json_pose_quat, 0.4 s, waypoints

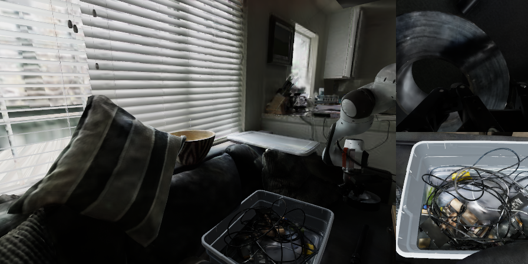R 255 -574 -200, -6 -2 -100, 76 65 -5, 43. Camera 221 693 415, 66 -72 -21, -74 -67 -3
{"arm": {"position": [0.255, -0.574, -0.200], "rotation": [0.022, -0.418, -0.908, 0.020], "gripper": 0.043}}

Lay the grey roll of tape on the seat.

{"arm": {"position": [0.246, -0.603, -0.245], "rotation": [0.014, -0.417, -0.909, 0.003], "gripper": 0.003}}
